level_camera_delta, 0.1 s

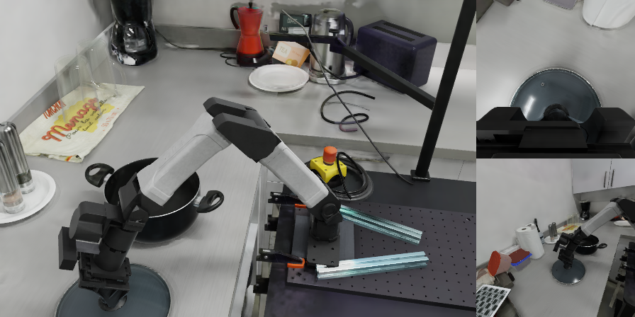R -264 832 669, -45 88 -15, -30 1 95, 44. Camera 884, 0 58 81, 100 0 0

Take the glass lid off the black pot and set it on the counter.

R489495493498498507530
